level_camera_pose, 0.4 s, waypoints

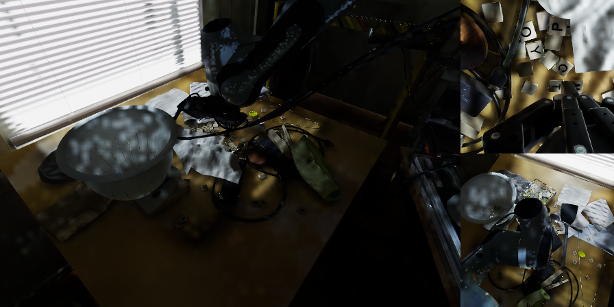R 3 497 676, 9 98 18, -91 0 42, 0. Camera 542, 1 66 75, 100 -1 0
R501624419509598518409500542000

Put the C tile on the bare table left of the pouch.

R500632418509598518409501541000
